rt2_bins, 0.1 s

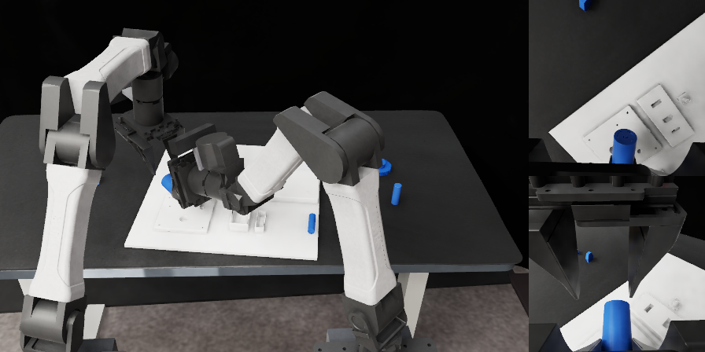R 374 83 69, 72 61 -33, 65 -76 0, 29. L 395 115 125, 8 9 -99, 67 -74 -1, 50. Camera -542 -43 776, 81 -4 -59, -5 -100 0

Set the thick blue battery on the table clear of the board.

0 128 128 128 128 128 128 255 128 128 128 128 128 128 84
